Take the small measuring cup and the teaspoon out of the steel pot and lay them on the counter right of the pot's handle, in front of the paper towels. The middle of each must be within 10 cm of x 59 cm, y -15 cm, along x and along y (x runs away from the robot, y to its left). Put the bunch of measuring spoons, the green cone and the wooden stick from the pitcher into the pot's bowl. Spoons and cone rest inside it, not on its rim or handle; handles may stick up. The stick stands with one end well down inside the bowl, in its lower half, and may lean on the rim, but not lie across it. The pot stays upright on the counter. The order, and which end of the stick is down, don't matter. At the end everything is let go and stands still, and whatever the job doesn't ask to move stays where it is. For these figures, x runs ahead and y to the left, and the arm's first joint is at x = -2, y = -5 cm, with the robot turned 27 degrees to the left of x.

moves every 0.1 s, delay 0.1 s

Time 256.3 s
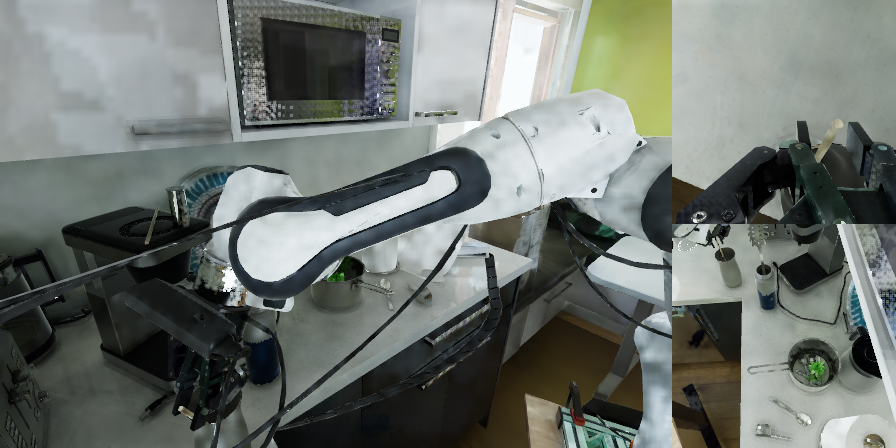C521 R447604330470590469414489550029e584525340

R502500500500500500476
R502500500500500500485
R502500500500500500493
R502500500500500500493
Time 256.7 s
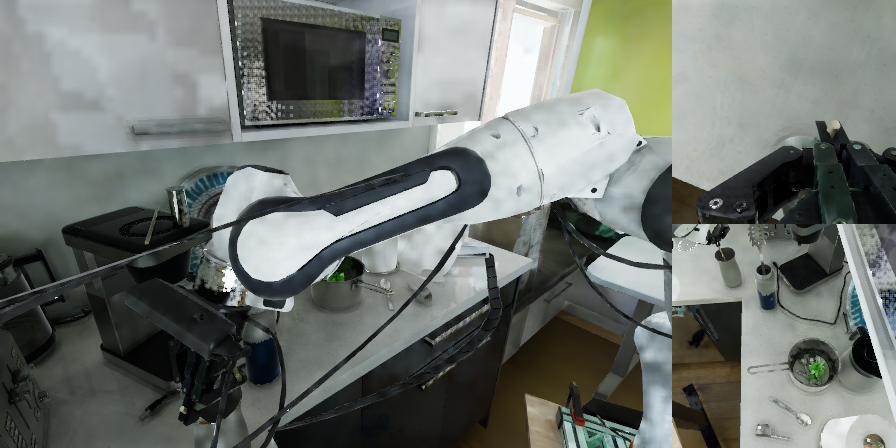C521 R447604330470590469414489550006e584525340

R502499500500500500493
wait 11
R500495499
R499488497
R498476495
R497466494
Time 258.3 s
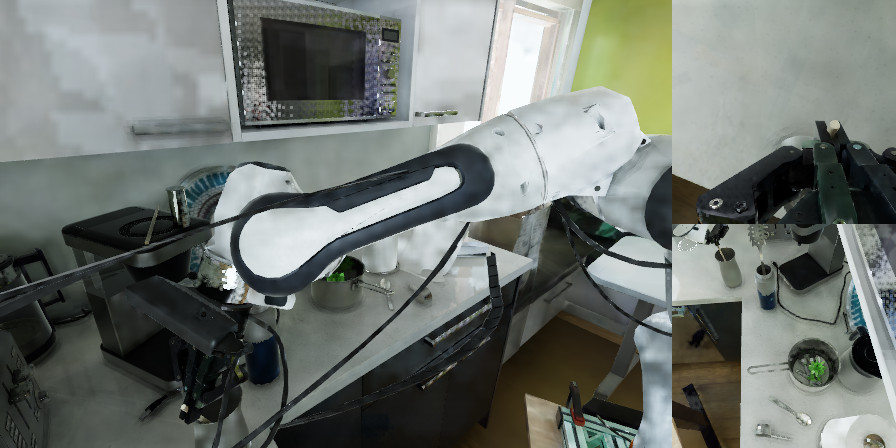C521 R447602330470590469414489550006e585525340

R494451491
R492440489
R490431488
R489427487
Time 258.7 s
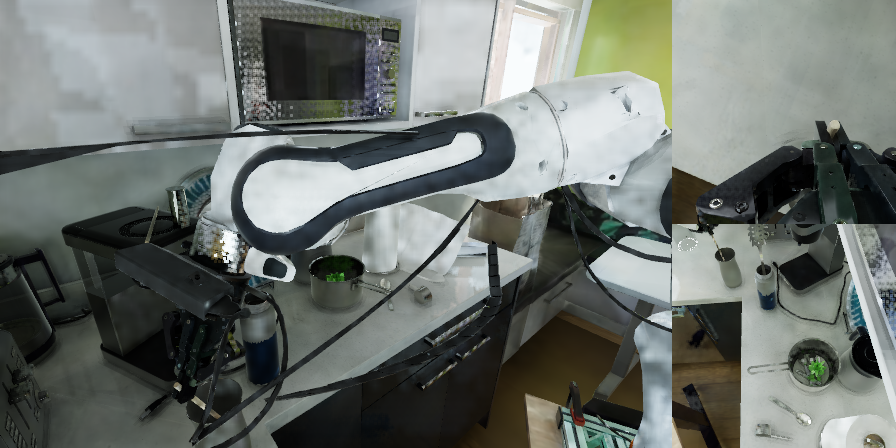C521 R448588327470590468414490550006e587523339

R488426487
R486427487
R493445503503501498493
R498464520504502496493
